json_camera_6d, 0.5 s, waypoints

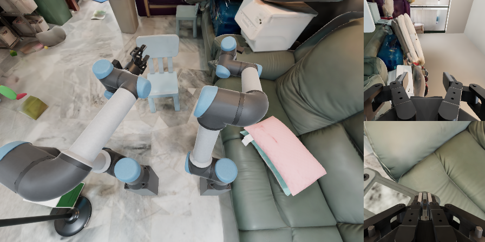R 333 -359 1089, 33 13 93, 76 55 -34, 6. L -185 -348 814, 43 -84 34, -2 -39 -92, 58. Camera 1494, 0 -49 -87
{"right": {"position": [0.333, -0.359, 1.089], "rotation": [0.556, -0.827, -0.085, 0.762, 0.548, -0.345], "gripper": 0.006}, "left": {"position": [-0.185, -0.348, 0.814], "rotation": [-0.903, -0.387, 0.185, -0.022, -0.390, -0.920], "gripper": 0.058}}

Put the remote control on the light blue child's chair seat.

{"right": {"position": [0.176, -0.461, 1.278], "rotation": [0.603, -0.782, -0.155, 0.684, 0.607, -0.405], "gripper": 0.000}, "left": {"position": [-0.185, -0.348, 0.814], "rotation": [-0.903, -0.387, 0.186, -0.022, -0.390, -0.921], "gripper": 0.058}}
